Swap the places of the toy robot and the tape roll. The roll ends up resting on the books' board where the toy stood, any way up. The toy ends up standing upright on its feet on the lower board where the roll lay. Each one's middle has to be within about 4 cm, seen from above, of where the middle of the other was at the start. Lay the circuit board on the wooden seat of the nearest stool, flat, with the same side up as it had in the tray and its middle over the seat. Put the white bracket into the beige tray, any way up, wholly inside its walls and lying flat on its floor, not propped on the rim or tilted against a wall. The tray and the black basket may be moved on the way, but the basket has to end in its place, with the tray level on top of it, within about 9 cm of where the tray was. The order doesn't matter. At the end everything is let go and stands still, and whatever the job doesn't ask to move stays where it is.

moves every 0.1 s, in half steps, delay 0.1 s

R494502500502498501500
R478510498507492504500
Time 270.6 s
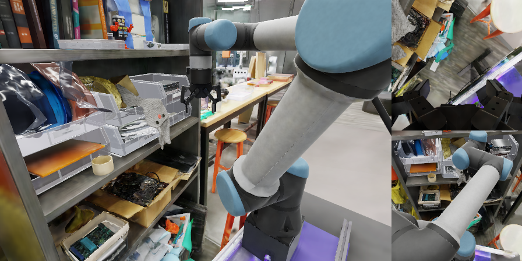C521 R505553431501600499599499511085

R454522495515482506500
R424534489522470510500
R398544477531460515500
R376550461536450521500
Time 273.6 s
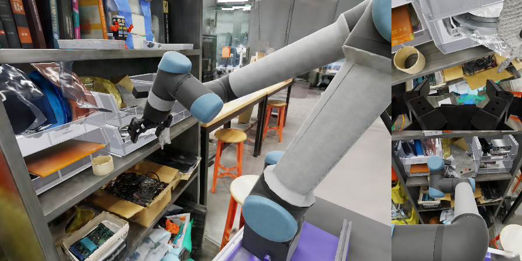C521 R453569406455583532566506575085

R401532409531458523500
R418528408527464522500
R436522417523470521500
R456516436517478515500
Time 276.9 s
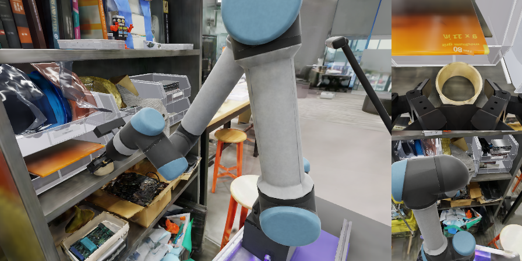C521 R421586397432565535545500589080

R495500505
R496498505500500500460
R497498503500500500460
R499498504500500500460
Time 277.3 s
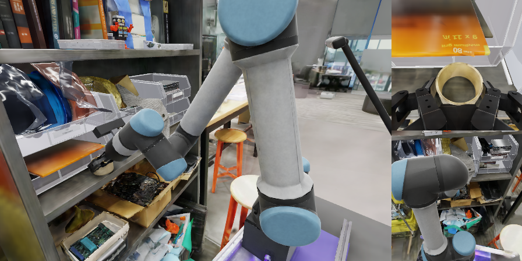C521 R420586398432565535546500589063

R499498502500500500460
R504492499
R507486496
R517484490
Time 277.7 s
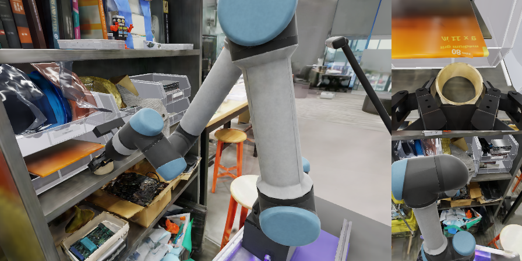C521 R420586398432565535546500589063

R527484485
R537486481
R542488477
R538490477
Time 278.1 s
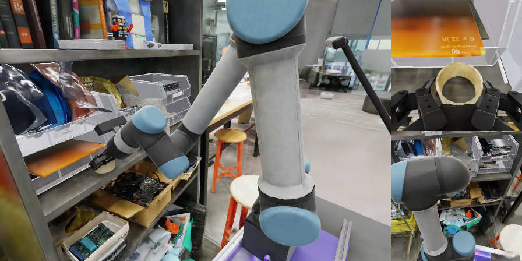C521 R423584397432565535546500589063

R540492478
R540492478
R540492478
R540492478
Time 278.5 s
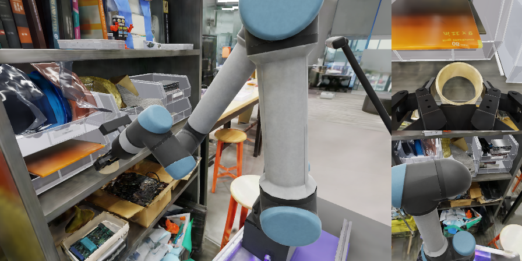C521 R427583395432565535546500589063

R538492477
R533494480
R533488480
R533484480
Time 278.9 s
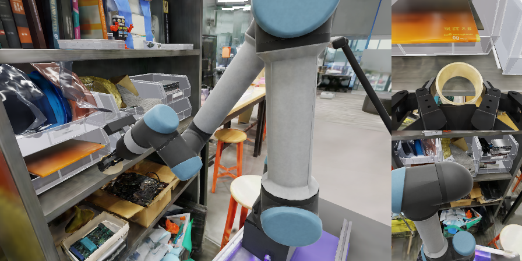C521 R431582393432565535546500589063

R535478481
R537474479
R538472477
R535474481
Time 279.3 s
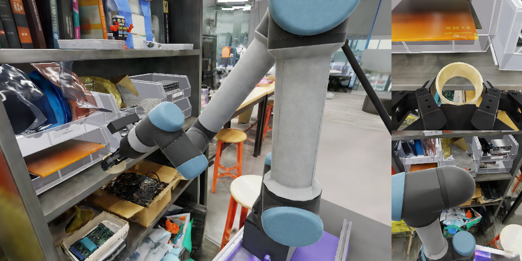C521 R435580391432565535546500589063

R525482484
R518488488
R513494491
R508498494
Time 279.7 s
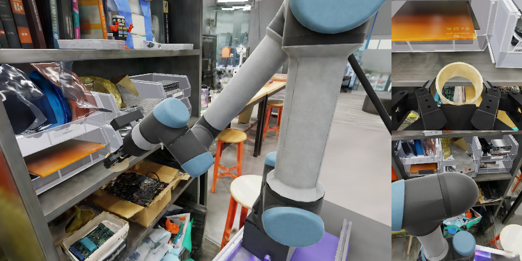C521 R437577389432564535546500589063

R505498495
R505500495
R505500495
R503500497
